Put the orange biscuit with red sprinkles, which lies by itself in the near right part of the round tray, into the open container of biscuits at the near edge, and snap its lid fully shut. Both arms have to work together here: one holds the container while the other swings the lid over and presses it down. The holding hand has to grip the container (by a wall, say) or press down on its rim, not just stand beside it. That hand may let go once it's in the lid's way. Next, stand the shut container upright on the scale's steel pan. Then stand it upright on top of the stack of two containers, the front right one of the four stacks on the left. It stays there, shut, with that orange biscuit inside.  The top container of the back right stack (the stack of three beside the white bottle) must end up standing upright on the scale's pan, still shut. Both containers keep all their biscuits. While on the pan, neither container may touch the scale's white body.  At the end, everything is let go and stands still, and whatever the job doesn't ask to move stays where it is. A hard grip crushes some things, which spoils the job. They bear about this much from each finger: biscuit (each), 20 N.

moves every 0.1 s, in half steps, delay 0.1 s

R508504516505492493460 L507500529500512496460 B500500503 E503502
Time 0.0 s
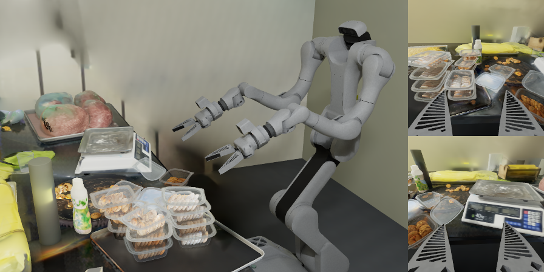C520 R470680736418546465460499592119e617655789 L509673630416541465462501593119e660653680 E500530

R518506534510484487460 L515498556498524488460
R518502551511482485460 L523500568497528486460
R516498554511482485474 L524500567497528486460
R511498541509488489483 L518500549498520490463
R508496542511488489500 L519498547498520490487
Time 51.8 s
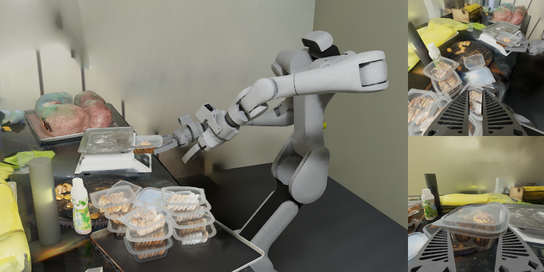C520 R442677691410521461460500592108e603659734 L487650593442569543560501580028e609550532 E500530

R432490547499510502490
R432490547499510504490e447512483
R430488549499510504490e445510480
R431488547499510502490
R433488545499510502490
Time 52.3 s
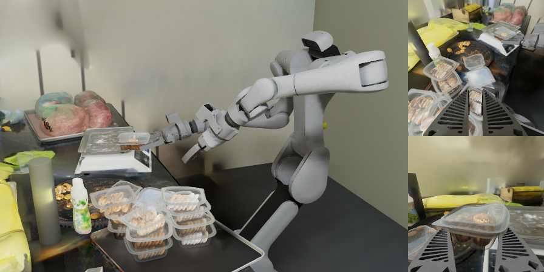C520 R426678701407520468468500595108e591661731 L487650593442569543560501580028e609550532 E500530

R432488547501510502490
R432488549501510502490
R432486549499510502490
R432486549499512502490
R430486549501512504490
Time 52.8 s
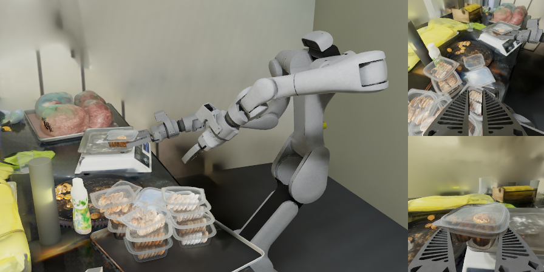C520 R411678712405521475475500597108e577661729 L487650593442569543560501580028e609550532 E500530

R431488547501510504490
R433488545499508502490
R436486542499508502490
R442488536501508504490
R459488521501506504490
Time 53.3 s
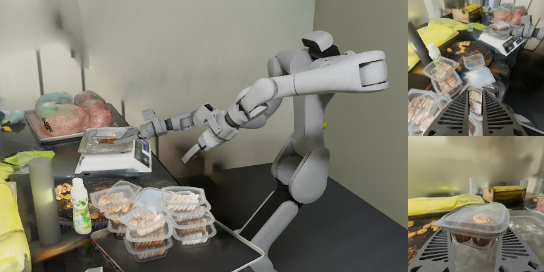C520 R396679723404521483483500599108e564659726 L487650593442569543560501580028e609550532 E500530

R478500512
R488512507
R493520504
R494514500
R494510500
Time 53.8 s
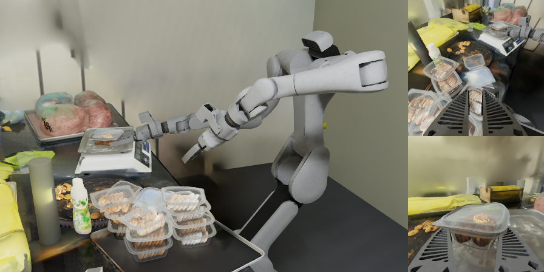C520 R392683726403520485485500599108e559657724 L487650593442569543560501580028e609550532 E500530

R494502500
R496500499
R497500497
R497506497
R496506499
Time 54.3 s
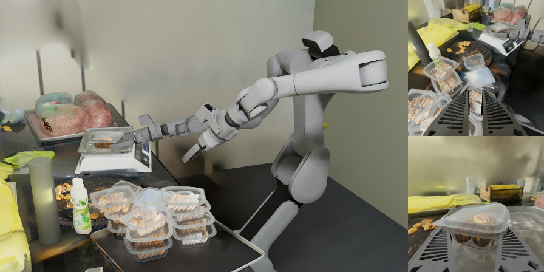C520 R392686726403520486485500599108e558657724 L487650593442569543560501580028e609550532 E500530

R496502499
hold
hold
hold
hold
R501500498500500500514
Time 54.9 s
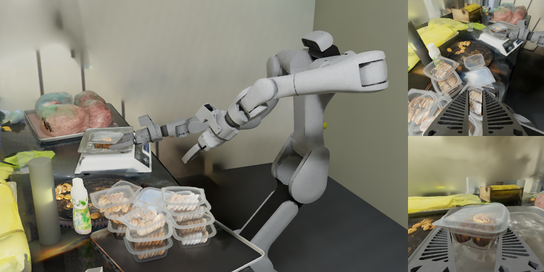C520 R391686726403519486485499599108e558657723 L487650593442569543560501580028e609550532 E500530

R501502498500500500514
R501500498500500500513
R499500502500500500505
hold
hold
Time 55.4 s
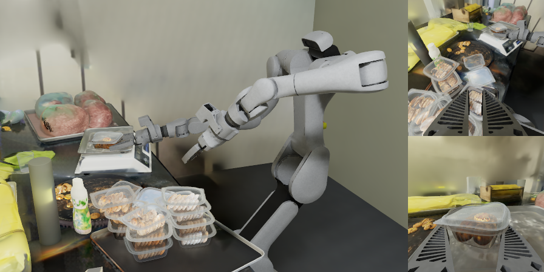C520 R391687725403519485485500599119e558657723 L487650593442569543560501580028e609550532 E500530

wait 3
R526494505
R554490509
R575498513
R582504513
R556510508
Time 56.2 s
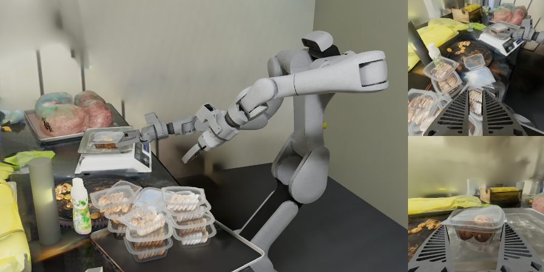C520 R400682727403518485485499599119e567659726 L487650593442569543560501580028e609550532 E500530

R548486507
R552454508
R557446481499496498500
R555458453501492498500
R541482437501490498500
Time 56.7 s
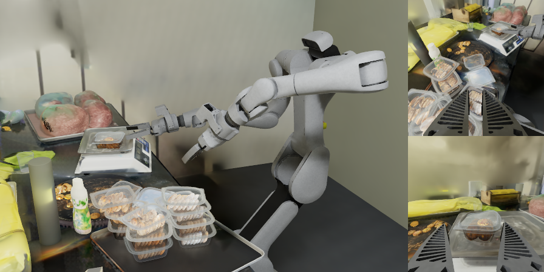C520 R412672724403518483483500599119e579661731 L487650593442569543560501580028e609550531 E500530

R531504434501488498500
R527516429499488496500
R525514428499488498500
R523514427499488498500
R522514429501488498500
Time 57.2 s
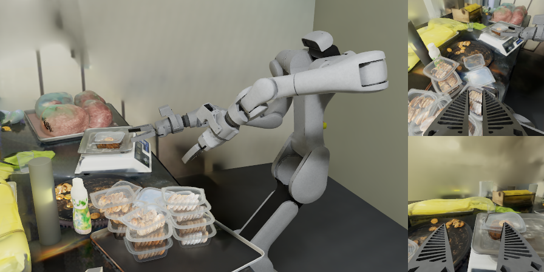C520 R418671708405519474473500596119e584661731 L487650593442569543560501580028e609550531 E500530

R522512429501486498500
R525512428501486498500
R524510430500488500500e510504486
R525510428500488500500e509504484
R523510426501488498500
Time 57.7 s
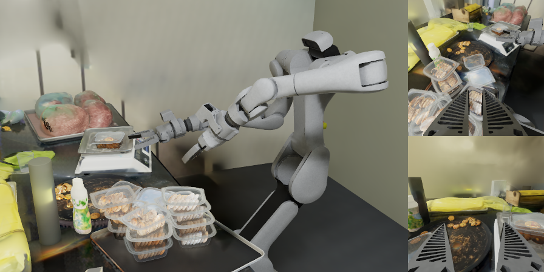C520 R423672690409519463462500593119e586662730 L487650593442569543560501580028e609550531 E500530

R520506429500488500500
R520506431500488500500
R518504428500488500500
R518502428500488500500
R518500428500486500500
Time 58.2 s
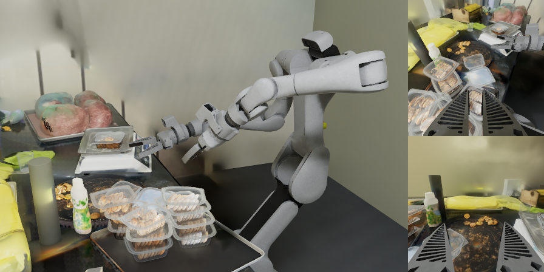C520 R429675672414520454453500588119e586662727 L487650593442569543560501580028e609550531 E500530

R518502428500486500500
R516502428500488500500
R518504430500488500500
R518504430500488500500
R516504430500488500500
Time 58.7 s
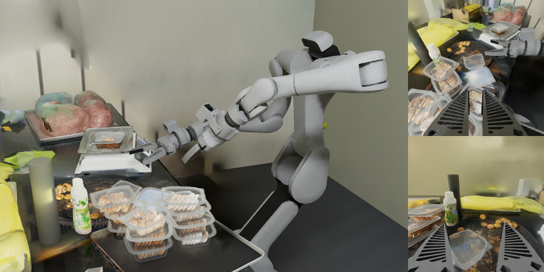C520 R434675653420520444443500582119e584663725 L487650593442569543560501580028e609550531 E500530

R516502428498488499500
R516500428498488499500
R516500430500488500500
R516502430499488502500
R516504428500488500500
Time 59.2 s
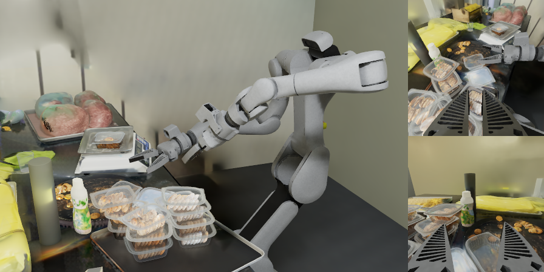C520 R438676636426520435434500575119e581663721 L487650593442569543560501580028e609550531 E500530

R516502428500488500500
R516500428500488500500
R518504428500488500500
R516502430500488500500
R508506434498490499500
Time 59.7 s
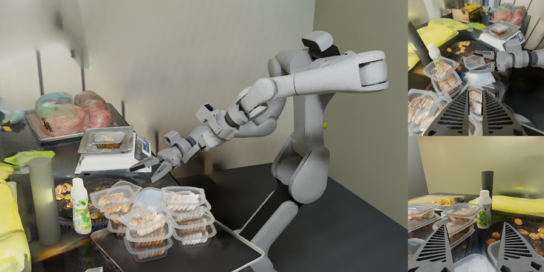C520 R443678618434520428426500568119e577663717 L487650593442569543560501580028e609550531 E500530

R500508442e486500461
R497508451499496502500e489500464
R500506456
R499502475
R497502482
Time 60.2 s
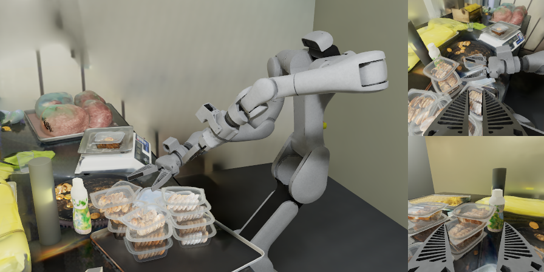C520 R444680606437519425423500564119e574663710 L487650593442569543560501580028e609550531 E500530

R495506482
R495508480
R494506484
R496504486
R498504487
